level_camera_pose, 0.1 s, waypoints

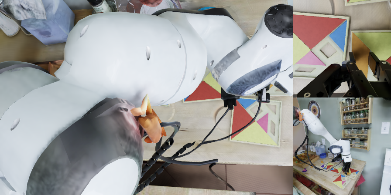R 122 818 270, -1 100 0, 9 0 100, 29. Camera 856, -22 93 30, 97 23 0
R531704318499600500509500600029

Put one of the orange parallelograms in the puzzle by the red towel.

R533705318500600500510500600019
